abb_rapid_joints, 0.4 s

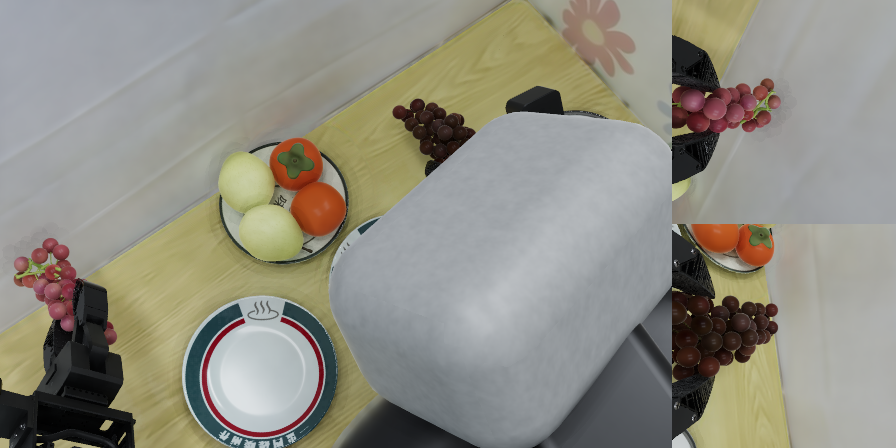R joints 35 -43 6 -144 -60 32 -46, 331 -223 123, 72 2 -69, -3 -100 -6, 73. L joints 34 18 21 -139 78 41 30, 387 263 170, 82 -15 -56, 23 -80 55, 37. Camera 65 112 1035, 27 -16 -95, -51 -86 0
T_ROB_R: MoveAbsJ [35.3,-43.4,5.9,-144.3,-60.2,31.9,-46.4], vmax, fine, tool0;
T_ROB_R: g_MoveTo 73.3;
T_ROB_L: MoveAbsJ [34.0,17.5,20.9,-139.3,78.4,40.7,29.8], vmax, fine, tool0;
T_ROB_L: g_MoveTo 36.8;

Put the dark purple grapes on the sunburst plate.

T_ROB_R: MoveAbsJ [66.7,-46.4,-18.7,-141.1,-54.0,15.3,-21.7], vmax, fine, tool0;
T_ROB_R: g_MoveTo 33.3;
T_ROB_L: g_MoveTo 0.0;
